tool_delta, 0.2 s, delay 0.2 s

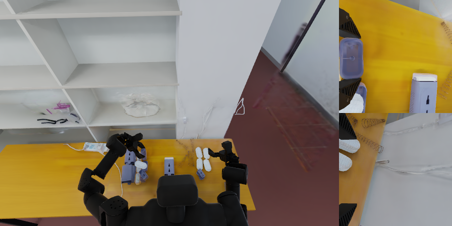R 329 1032 612, -27 55 79, 94 -1 33, 108. L -222 1107 602, 45 89 5, 13 -1 -99, 73. Camera 1170, -1 73 68, 100 1 0

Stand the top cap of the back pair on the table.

L541534487499497503459
